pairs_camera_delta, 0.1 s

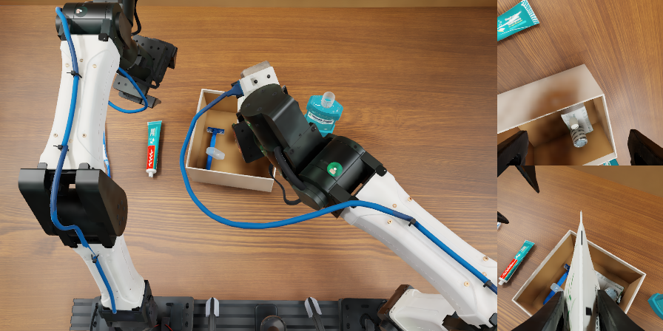R 3 -88 690, -33 -45 83, 90 -41 14, 21. L -166 -160 809, 22 13 97, 37 -93 4, 69. Camera 927, 0 -30 -95

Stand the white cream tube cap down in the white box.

R: position x=+0 y=+4 z=-4 rotation rx=+0.5 ry=-0.3 rz=-1.1 grip=-11 | L: rotation rx=+0.0 ry=+0.0 rz=+0.1 grip=+1
